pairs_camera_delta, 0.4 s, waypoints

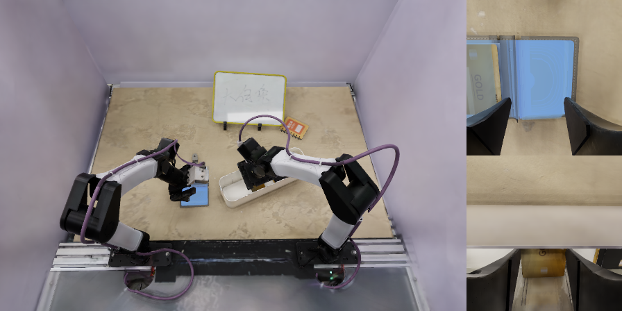R 85 100 1010, -13 19 97, 91 -36 19, 54. L -164 128 988, 55 43 72, 5 84 -54, 63. Camera 957, 1 -49 -87

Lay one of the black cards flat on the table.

R: position x=-1 y=-14 z=-6 rotation rx=+2.1 ry=+1.0 rz=+0.4 grip=-5 | L: position x=+0 y=+0 z=+0 rotation rx=+0.1 ry=+0.1 rz=+0.0 grip=+1
